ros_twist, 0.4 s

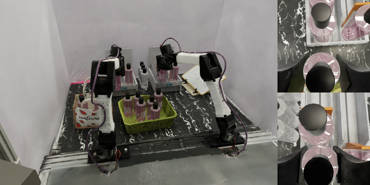R 560 -105 173, 85 -2 -52, -2 -100 0, 51. L 466 229 201, 83 0 -56, -1 -100 -1, 51. Camera -653 264 776, 83 -14 -54, -16 -99 0

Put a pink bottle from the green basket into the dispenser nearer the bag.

right_twist: {linear: {x: 0.000, y: -0.001, z: 0.001}, angular: {x: 0.00, y: 0.00, z: 0.00}}
right_gripper: {position: 0.009}
left_twist: {linear: {x: 0.001, y: 0.001, z: -0.001}, angular: {x: 0.01, y: 0.00, z: 0.00}}
left_gripper: {position: 0.009}
